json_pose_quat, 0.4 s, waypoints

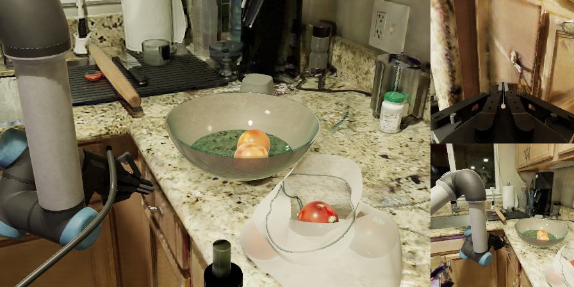R 547 230 -88, 82 -25 -51, -49 14 -86, 1. Camera 80 -570 488, 57 68 -46, 77 -64 0
{"arm": {"position": [0.547, 0.230, -0.088], "rotation": [0.294, -0.518, 0.696, -0.400], "gripper": 0.001}}

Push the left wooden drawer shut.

{"arm": {"position": [0.551, 0.228, -0.088], "rotation": [0.293, -0.519, 0.696, -0.400], "gripper": 0.000}}
